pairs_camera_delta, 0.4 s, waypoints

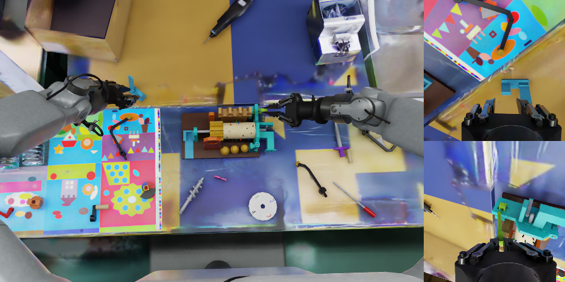R 153 -90 1066, -71 -7 70, 2 99 12, 10. L -240 -144 1116, 33 -15 93, -76 -62 17, 40. Camera 1135, 0 -26 -96

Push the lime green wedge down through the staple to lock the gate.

R: position x=-2 y=+4 z=+7 rotation rx=+0.0 ry=-0.1 rz=-0.2 grip=-10 | L: position x=-1 y=+0 z=+0 rotation rx=+0.0 ry=-0.1 rz=+0.3 grip=-1
